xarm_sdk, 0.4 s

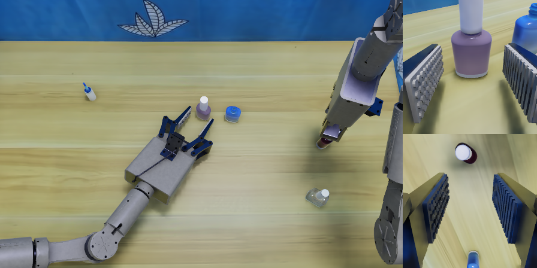R 516 -304 137, 1 -11 -99, -93 35 -5, 35. L 561 -62 29, 81 -49 -32, -52 -86 0, 46. Camera 271 -55 777, 33 -2 -95, -1 -100 2
right.set_servo_cartesian([515.8, -304.3, 137.2, -177.3, -5.6, -111.0])
right.set_gripper_position(369)
left.set_servo_cartesian([561.4, -62.0, 28.9, -179.8, -71.0, -31.4])
left.set_gripper_position(485)

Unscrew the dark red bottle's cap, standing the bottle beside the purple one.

right.set_servo_cartesian([516.2, -336.4, 136.6, -179.7, -0.1, -119.5])
right.set_gripper_position(375)
left.set_servo_cartesian([540.6, -48.9, 41.4, -180.7, -70.8, -30.3])
left.set_gripper_position(503)
